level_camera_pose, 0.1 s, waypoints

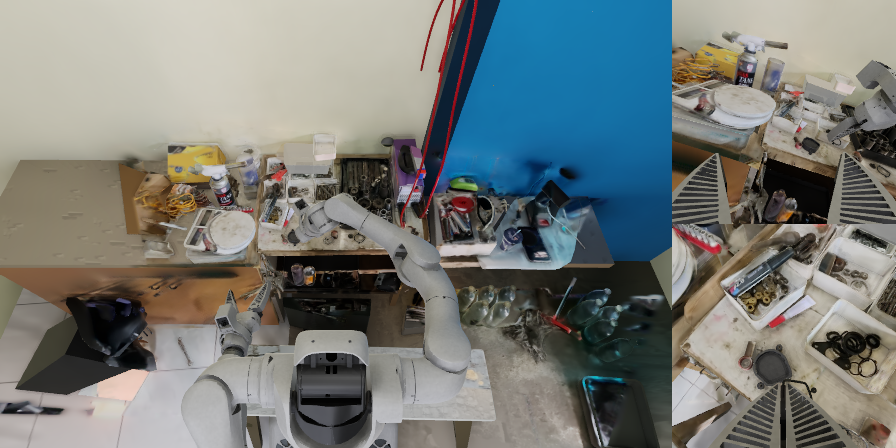R -123 1277 740, -25 90 35, 82 0 58, 1. L -270 1169 479, 0 39 92, 94 -30 13, 119. Camera 1354, 0 85 52, 100 0 0
R469819435475590535582500558001 L432792370500539592594470513119

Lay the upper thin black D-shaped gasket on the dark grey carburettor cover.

R468819435474590535582501558000
